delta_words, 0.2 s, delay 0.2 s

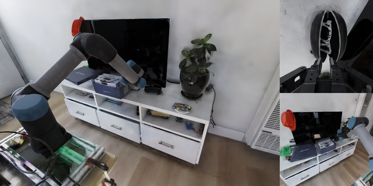R 71 598 1113, 60 77 22, 13 -36 92, 17. Camera 698, -3 52 85, 100 6 0

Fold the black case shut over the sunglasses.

R left 28 up 15 away 8 tipnear 1 ccw 6 tipleft 20 open 41
